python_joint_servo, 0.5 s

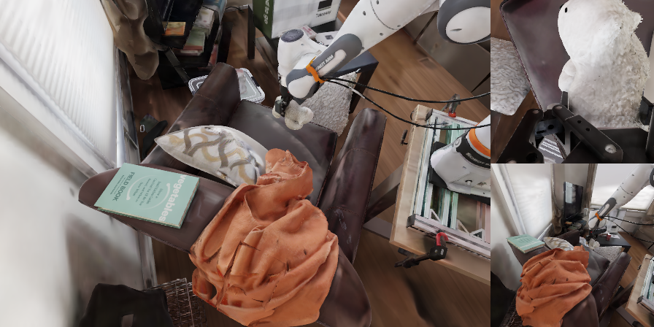R joints 9 46 -13 -107 9 145 11, 598 -64 244, -10 -9 -99, 33 94 -11, 75. Camera 443 675 1047, 22 -46 -86, -90 -44 0
arm.servo_j([0.160, 0.794, -0.234, -1.867, 0.158, 2.537, 0.186])
arm.gripper.move(0.075)

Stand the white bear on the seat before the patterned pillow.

arm.servo_j([0.103, 1.183, -0.188, -1.580, 0.197, 2.656, 0.223])
arm.gripper.move(0.035)
